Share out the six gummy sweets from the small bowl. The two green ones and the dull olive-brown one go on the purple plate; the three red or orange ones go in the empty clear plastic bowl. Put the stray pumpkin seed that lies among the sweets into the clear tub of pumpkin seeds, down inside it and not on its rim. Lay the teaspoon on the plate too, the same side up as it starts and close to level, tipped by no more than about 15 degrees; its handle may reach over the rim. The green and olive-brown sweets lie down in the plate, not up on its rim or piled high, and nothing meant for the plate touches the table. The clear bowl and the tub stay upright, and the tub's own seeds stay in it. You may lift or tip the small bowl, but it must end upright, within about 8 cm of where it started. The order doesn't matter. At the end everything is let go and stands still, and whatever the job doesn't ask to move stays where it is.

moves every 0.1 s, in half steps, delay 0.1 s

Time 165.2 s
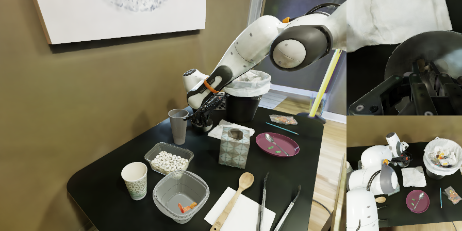C528 R546631470526595515424530442020e591508378

R495512493488498515500
R493512491486498519500
R491510489486498521500
R491506489486496521500
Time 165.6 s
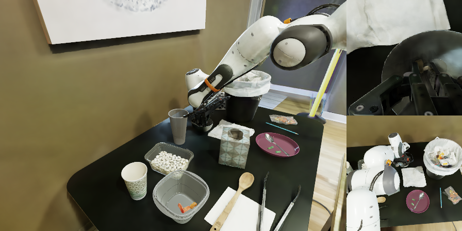C528 R545633470521597511422523442020e592509380

R489502487484496518500
R490502485486496521500
R490502483488496523500
R490502483488496521500
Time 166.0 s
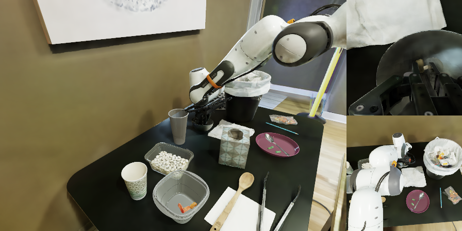C528 R544634470512599505420513441020e596508383

R492502481488496519500
R492500479490496517500
R490502477492496517500
R492502477495496512500
